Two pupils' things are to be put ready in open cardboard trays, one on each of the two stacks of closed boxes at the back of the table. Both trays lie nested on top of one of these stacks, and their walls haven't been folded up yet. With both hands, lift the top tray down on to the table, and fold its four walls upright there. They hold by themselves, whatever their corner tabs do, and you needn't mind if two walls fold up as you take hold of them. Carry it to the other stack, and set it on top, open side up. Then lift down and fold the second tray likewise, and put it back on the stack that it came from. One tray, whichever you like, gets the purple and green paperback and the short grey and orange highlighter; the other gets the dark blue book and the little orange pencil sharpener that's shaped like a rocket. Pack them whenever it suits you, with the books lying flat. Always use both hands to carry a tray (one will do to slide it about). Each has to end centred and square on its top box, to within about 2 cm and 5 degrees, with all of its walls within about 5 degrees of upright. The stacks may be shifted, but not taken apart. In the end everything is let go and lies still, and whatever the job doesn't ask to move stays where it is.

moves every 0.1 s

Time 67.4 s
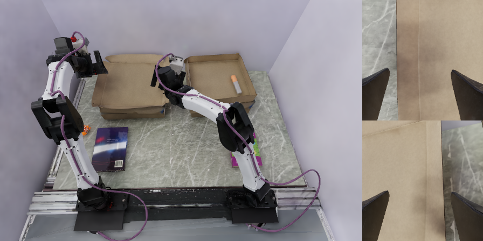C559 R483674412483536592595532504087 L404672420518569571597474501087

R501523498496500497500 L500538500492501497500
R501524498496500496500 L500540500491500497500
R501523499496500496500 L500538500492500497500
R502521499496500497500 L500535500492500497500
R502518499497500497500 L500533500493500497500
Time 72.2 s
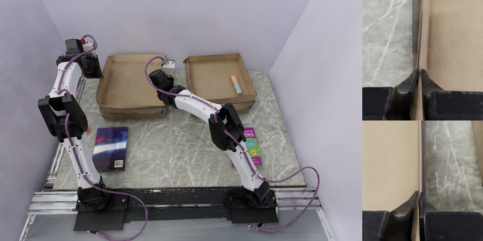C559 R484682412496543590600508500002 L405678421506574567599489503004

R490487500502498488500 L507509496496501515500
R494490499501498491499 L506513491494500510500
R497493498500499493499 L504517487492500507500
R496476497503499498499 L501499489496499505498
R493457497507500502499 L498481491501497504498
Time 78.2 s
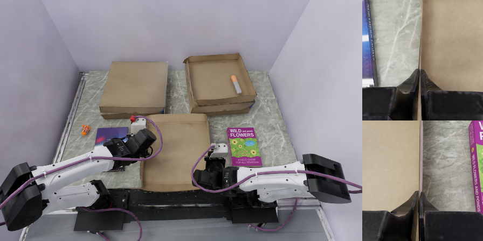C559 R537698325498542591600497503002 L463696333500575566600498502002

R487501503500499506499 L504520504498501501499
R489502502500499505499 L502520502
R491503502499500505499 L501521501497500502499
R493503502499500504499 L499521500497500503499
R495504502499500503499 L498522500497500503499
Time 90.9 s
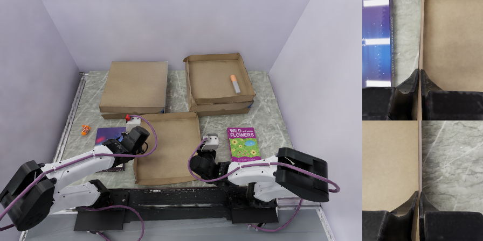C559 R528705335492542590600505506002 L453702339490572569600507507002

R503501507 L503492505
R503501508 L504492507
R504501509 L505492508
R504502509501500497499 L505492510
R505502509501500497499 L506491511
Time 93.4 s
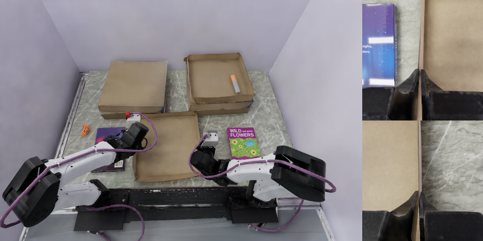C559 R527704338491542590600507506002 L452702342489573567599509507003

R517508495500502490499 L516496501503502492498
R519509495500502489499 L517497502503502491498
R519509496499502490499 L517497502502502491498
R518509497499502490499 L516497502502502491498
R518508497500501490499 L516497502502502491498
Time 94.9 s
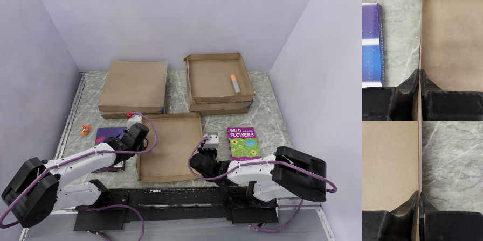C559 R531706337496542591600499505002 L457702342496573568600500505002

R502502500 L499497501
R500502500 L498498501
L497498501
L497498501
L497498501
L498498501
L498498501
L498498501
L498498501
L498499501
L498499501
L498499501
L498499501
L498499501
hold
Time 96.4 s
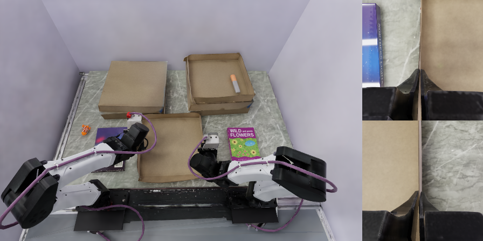C559 R531706337496542591600498505002 L457702342497573569600499505002

R506505497498500496540 L499500500500500501524
R511507495496500492540 L499500500500500501524
R517510492495500488540 L499500500500499501520
R522513489494499484540
R511495493496497489540
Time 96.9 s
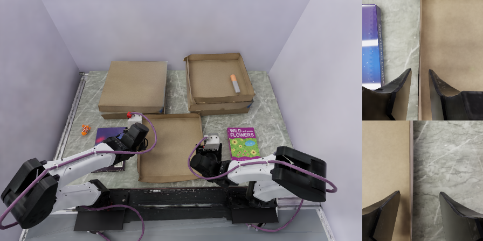C559 R535708335500546589600492504067 L457702342497573569600500504025

R500478497498495494532 L500501500
R490463500500494498510
R480455503502490501505 L500502500
R479457503502486499500 L499502501
R481463501502483497500 L499503501499499500500
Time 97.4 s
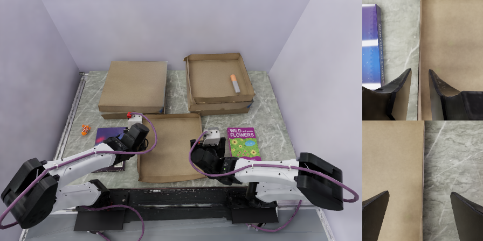C559 R530695337492543590599498510087 L457702342497572569600500504025

R482466501503479495500 L499503501
R482467502504476494500 L500504501
R483470501505473493500 L501505500498499499500
R482472500506472494500 L501505500
R481477495507471494500 L501505500
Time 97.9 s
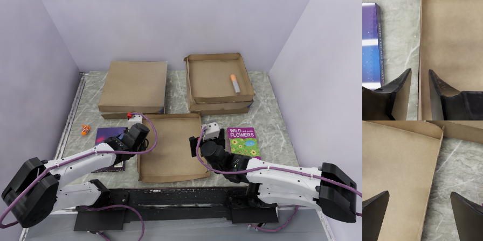C559 R526685338473540588595495532087 L457702342497573568600500504025

R481482490507470493500 L501505500
R482489483507470492500 L501505500498499499500
R483494479507470492500 L501506500
R482497474508469493500 L501506500
R481498471508468493500 L501506500498499499500
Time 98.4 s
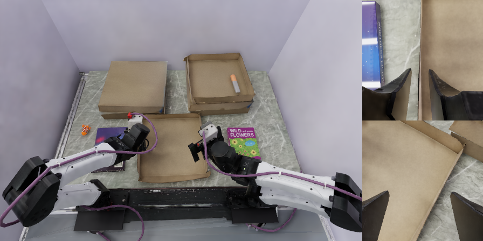C559 R522681334450537579581488557087 L457703342496573568600501504025

R480498468508467494500 L502505500
R479498466508467494500 L502506500497499498500
R479501464508466494500 L502505500497499498500
R480504462508465494500 L502505500498500498500
R483508462509465494500 L502505501498500498500
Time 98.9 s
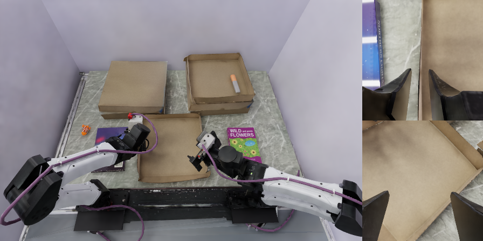C559 R518681325429534562559480578087 L457704342496574567600502505025

R485509461509465495500 L502505501498500498500
R487510461509465495500 L502505501497500498500
R488509462509465496500 L503506501497500498500
R490511463510466496500 L503505501497500497500
R493514465510467496500 L503505501498500497500
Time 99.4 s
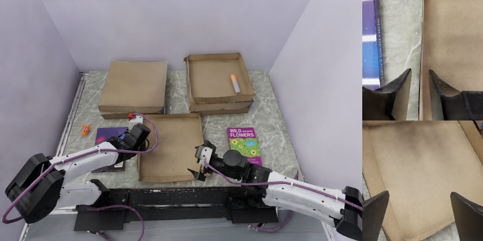C559 R515684314414534537529472592087 L456705341495575566600502505025

R495514469510470496500 L504504501498499497500
R495512472509472497500 L504504501498499497500
R494512479508477498500 L503505501498499497500
R494513483506482499500 L503504501498500497500
R493519488504486497500 L504503502498500497500
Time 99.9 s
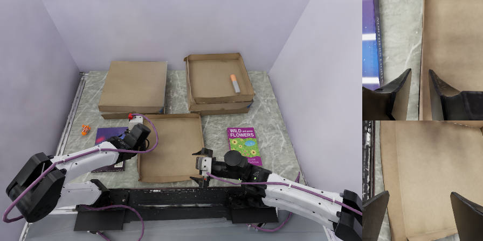C559 R514690309409536520508467594087 L456706341495576565600502505025

R492523491502489496500 L504503502498500497500
R494523493501491495500 L503503502498500497500
R496519493500493496500 L504502502499500497500
R498512493501493498500 L504501502
R497506493501494500500 L504500502
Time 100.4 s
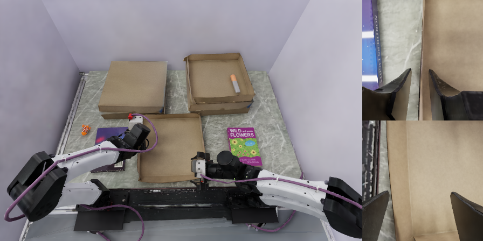C559 R515700308413546515501471596087 L456707341496577563600501505025

R498507493501494499500 L503499502
R498509492500494498500 L502499502
R499508492500494498500 L501499502
R499508492500494498500
R499507492501494499500
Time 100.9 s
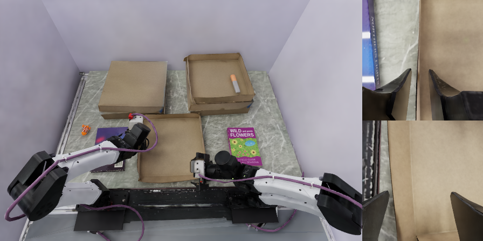C559 R515704307415550514500473596087 L457707341497577564600500505025

R498506492501494499500
R498504492501494500500
R497501493502494501500
R496499493502494502500
R497499493502494502500
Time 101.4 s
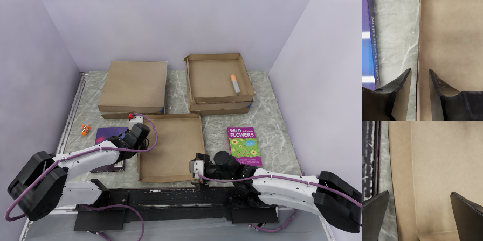C559 R516705307415551513500474597087 L457707342497577564600500505025

R497499493502494501500
R497499493502494501500
R497498495501495501500
R498499496501497501500
R499500497
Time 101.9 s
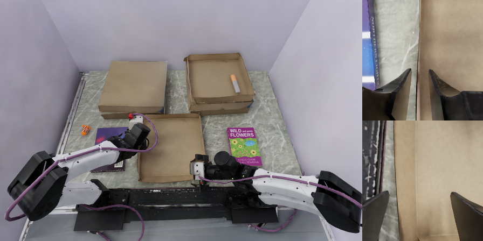C559 R515705306414550510496473596087 L457707342497577564600500505025

hold
hold
hold
hold
R500501500499499498460 L500499500500500500475
R500502500498499497460 L500499500500500500475
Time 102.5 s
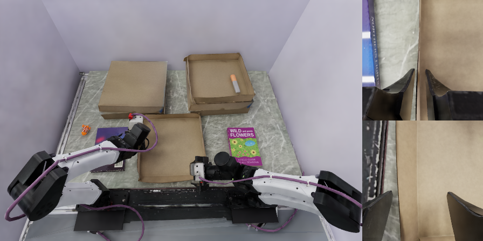C559 R515706306414550509495473596063 L457707342497577564600500505008

R497496496495496499460 L500500500500500500485
R494490494493495502460
R491485493493495504460
R492488498487497503471
R495492501482500501492
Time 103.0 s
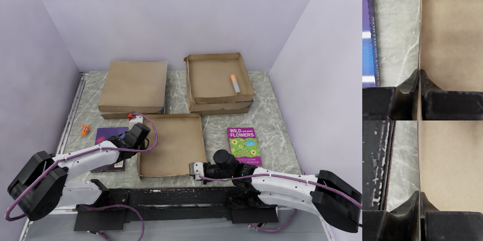C559 R514704305413550503492479597002 L457707342497577564600500505002

R497499498480499500500
R498500498483500499500
R499502499487500498500
R500503501489501497499
R501505503490502497499
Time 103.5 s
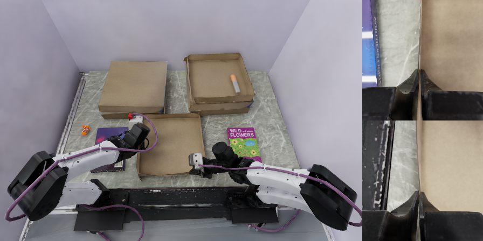C559 R513704306413549497493493600002 L456707342496577564600501506002

R502506503492502496499 L502499500
R502506502494502496499 L503499500
R502505501496502496499 L503500500
R503505501497502496499 L503499500
R503506501497502496499 L502499500
R503506501497502496499 L502499500
R503505501497502496499
R503505501497502496499 L502500500
R503505501497502496499
R503505501497502496499
R503505501497502496499
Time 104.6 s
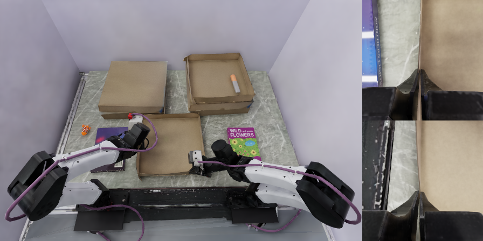C559 R513704307413549496494497600002 L456707342495577564600501506002

R503505501498502496499
R503505501498502496499
R503505501498502496499
R509504493495505493499 L495496487497498502499
R515502484493508490499 L488493473495495505499
R518502480491509488499 L484491466493494506499
R518495475493508489499 L485484463494495507499
R517492475495507490499 L485478466496497508499
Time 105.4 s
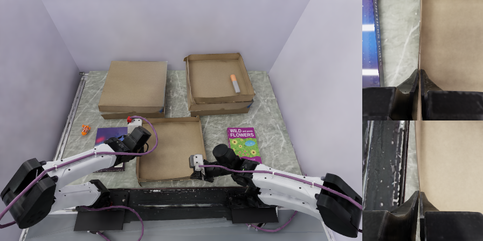C559 R514700300414551494494500600002 L457704334496580560600500507002

R515485476497504491499 L484471470498499509499
R514479479498503492499 L483465474499501510499
R512468489499503493499 L482456482501500510499
R510460494500503493499 L482450488501500510499
R509453499501503494499 L483444492502500510499
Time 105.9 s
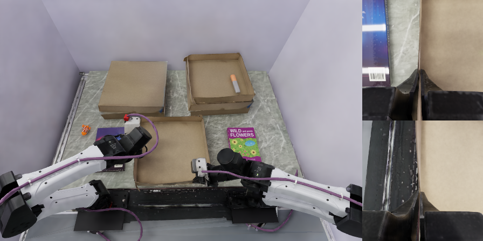C559 R515686293415552495493498600002 L458688328496579561600500506002

R508450500501503495499 L484442494502500510499
R503444499503501500499 L493440498503505507499
R497437498504498504499 L502439501504509504499
R487441506505498506499 L502447511505511502499
R478442514506497509499 L502456521505512500499
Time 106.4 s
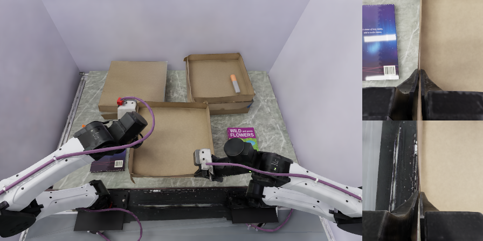C559 R515665294414551498494494600002 L459663331499574567600500502002

R470459524506497508499 L492476529504510501499
R466470532506497508499 L487488534502509501499
R465478535506497508499 L485495538503509501499
R464481537506498509499 L485496540503509500499
R473482526506497508499 L494497530503510500499
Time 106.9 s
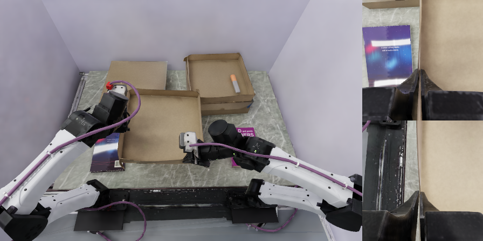C559 R504662306415552500496494600002 L448659343498573568600501501002

R474482526505497508499 L495497530503510499499
R473481527505497507499 L492497533504509499499
R473481526505497507499 L492497530503509499499
R470482529505497507499 L489497533503509500499
R471483531505498507499 L486496535503508501499
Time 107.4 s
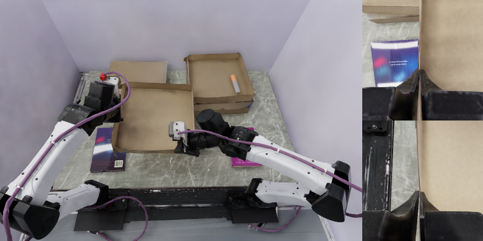C559 R497663316415553501497494600002 L441660353500573569600501500002

R470483533505498507499 L484495536503507501499
R468484535504498506499 L481495538503507501499
R469485535504498506499 L479496537503506501499
R468486536503498505499 L477496538502505500499
R468488537503498505499 L476497539502505501499
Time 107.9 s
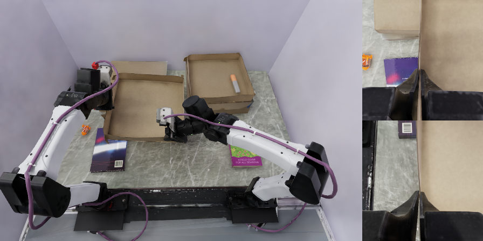C559 R486664329415553502499494600002 L431660367500573568600501499002

R469488537503498504499 L475498539502504501499
R469489535503498504499 L475498539502503501499
R470489535503497504499 L475498539502503501499
R471490535502497504499 L475498539502502501499
R473491533502497504499 L476498538502501501499
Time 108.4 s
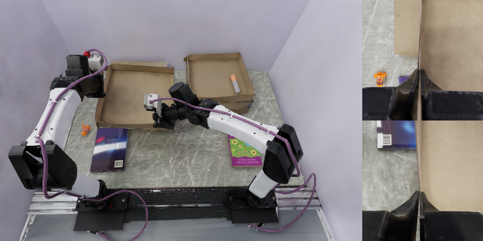C559 R475665344415552503500493600002 L420661381499573568600501500002

R476493533501497503499 L478501538
R478494533501496503499 L480504539500501500499
R483494528500496503499 L484504534
R486498530499496502499 L487508535499500499499
R488500531498496502499 L488511535
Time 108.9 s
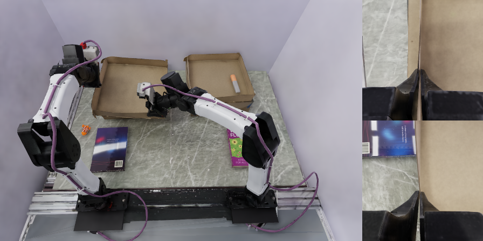C559 R468667358415552504500492600002 L413663396499573568600501500002

R490499524498496502499 L491509529
R491502526498496502499 L491512530497500500499
R492503527497497501499 L491514530496500500499
R494500525498497501499 L492509526
R491500526499497503499 L491511527498499500499
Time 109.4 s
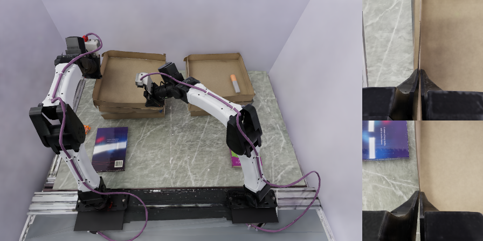C559 R464671372415552504501493600002 L409667410499573568600501499002

R491498524499497503499 L491512525498499500499
R490494527501498504499 L490508527500499500499
R490497522500497504499 L491512523
R493499514499497505499 L494517515
R495495507499497505499 L496515508497499500499
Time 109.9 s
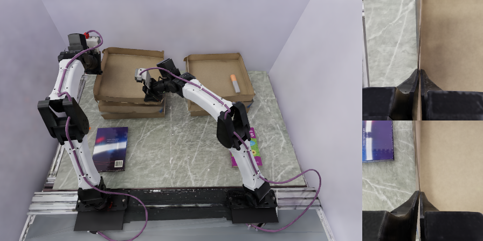C559 R461675382415552505501492600002 L407671420499572569600502499002

R496495504499497505499 L498515505497499500499
R496494502499497505499 L497514503497499500499
R496495502498497505499 L497513502497499500499
R496495502499497505499 L497514502497498500499
R496496502498497504499 L498514502497499500499
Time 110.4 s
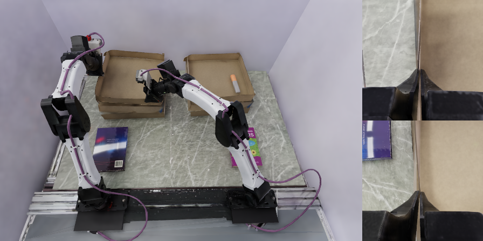C559 R462678383415552504501494600002 L407675421500574567600501499002

R497496501498498504499 L498513501497499501499
R497497502498498504499 L498513501497499501499
R498497502498498504499 L498514501497499501499
R497496502499498504499 L497512501
R497495502499498504499 L497510501
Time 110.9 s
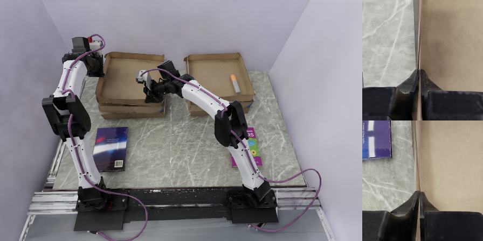C559 R461679383415552503501495600002 L407678421500575566600501499002

R498495502499498504499 L497507500
R498495502499498504499 L497506500
R498494501499498504499 L497505500
R498494501499498503499 L497505500
R498494501500499503499 L497505500
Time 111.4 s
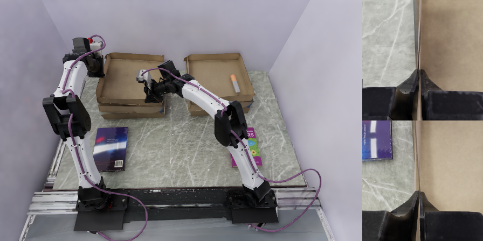C559 R461679383414551502500496600002 L406679421500576565600501500002

R498495501 L497503500
R499495499 L498502499
R499495499
R499496499
R499496499
R499496499
R499496499
R499497499
R500497499
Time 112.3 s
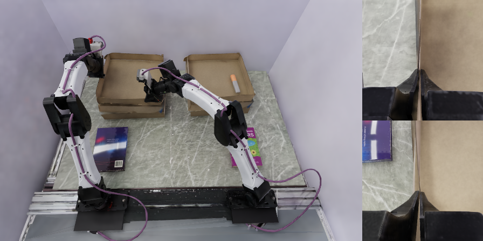C559 R461679384413549502500496600002 L406679422499576565600501500002

R500497499
R500497498
R500497498
R500497498
R501497499
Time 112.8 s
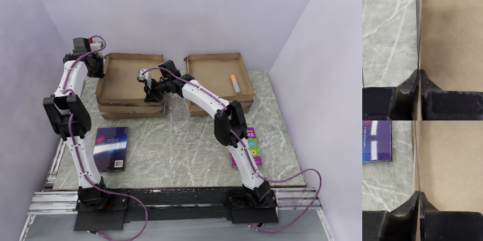C559 R461679384413549501500496600002 L406679422498576565600502501002

R501497499
R503498501502500498540 L500498500501500499540
R504499502503501497540 L501495501502500499540
R505486503507501497540 L502478500507501499540
R505474505512502497540 L504462498511502499515
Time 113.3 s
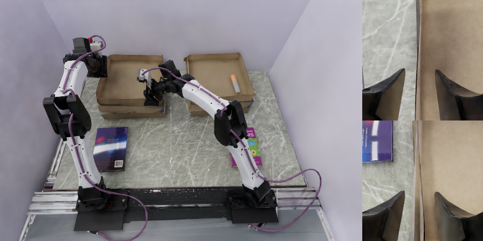C559 R461679384412548501498495600048 L406679422499575566600501501046

R500453507517503502540 L505451487513503497511
R495436509521504506532 L506438478516503496505
R494442502518505507510 L503442467514503495500
R494457497514505506505 L498454460511502494500
R497477491509505504500 L495473456507501494500
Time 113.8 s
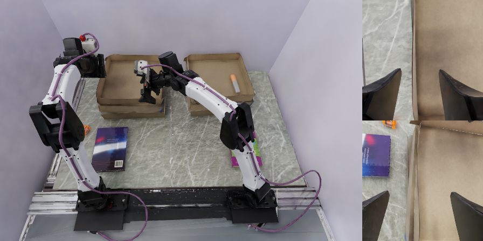C559 R458660381407537506497478598087 L407667412503569573600497498053

R499495494504506501500 L496488464503501495500
R499507491501507501500 L499494464502501494500
R499510487499507501500 L501492463502502494500
R499511481498506501500 L501491454502502493500
R498502487500506502500 L500485463504501495500
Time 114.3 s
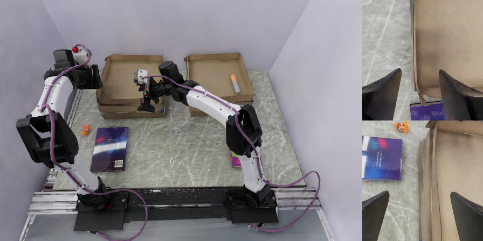C559 R457663372406535503496481598087 L406669396508571570599490499053

R496501487501506503500 L500483463505502495500
R495505487500507503500 L501486462506502495500
R495512484499507503500 L502493457504503494500
R492517481498506503500 L500497454505502495500
R490519481498506504500 L500498455506503495500
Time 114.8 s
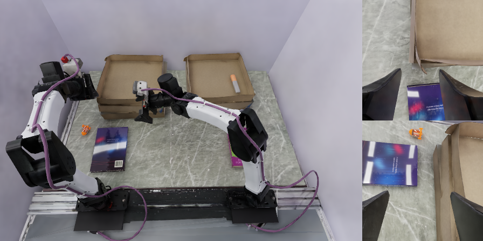C559 R455668361405530500495483598087 L405668381511568573599483501053

R491515486499507504500 L502502460506504496500
R490515487499507505500 L502508463505505496500
R490513487499507505500 L503513465505506496500
R490513487499507505500 L503518464505506496500
R489514487499506505500 L503521464504506496500
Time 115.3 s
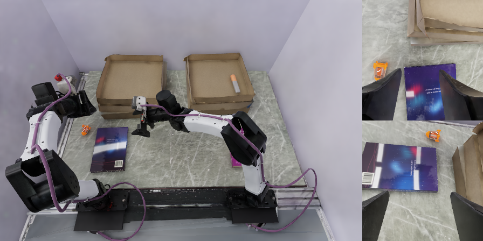C559 R451676349403525496493488599087 L404674365516566573597476501053

R489515489499506505500 L504521466505506497500
R489518490499506504500 L505522467505507497500
R491517496498507503500 L506517474504507498500
R490525498497507501500 L506518474504507498500
R489533498496507500500 L506519473504507498500
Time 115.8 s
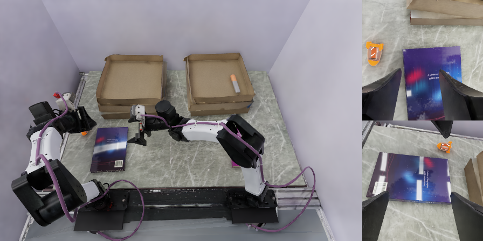C559 R448676341402516493490487599087 L404683354520565574596472499053

R488543497495506499500 L506525466504507497500
R490547498495506497500 L507520471503507498500
R492550502494507495500 L505517476503504497500
R494546506495508494500 L505514481502502497500
R495544509495508494500 L504515480501500496500
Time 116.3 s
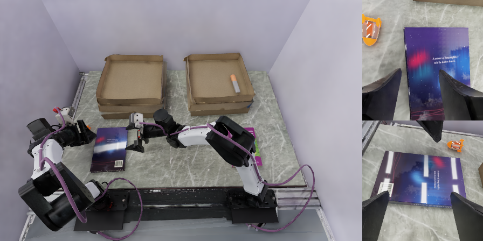C559 R445685337402514490488491599087 L404692344521564574595469500053

R497540510496508493500 L505510486501501497500
R497540509496508493500 L505507488501501497500
R497537509497508493500 L505506490501501497500
R497537509497508493500 L505507488501501496500
R497537509497508493500 L506508488501501496500
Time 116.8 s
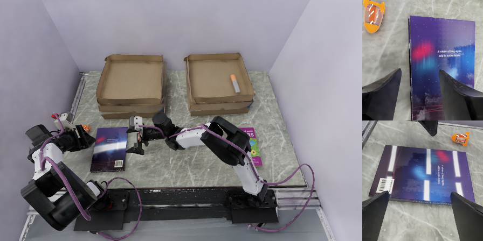C559 R444691336402516489488493599087 L402695340520565574594467504053

R497536510497508493500 L507507489501501497500
R497534510497508493500 L508508489501501496500
R497533510497508493500 L507507490501501497500
R497531510497508494500 L506505491501501497500
R497528511498508494500 L507503494501502498500
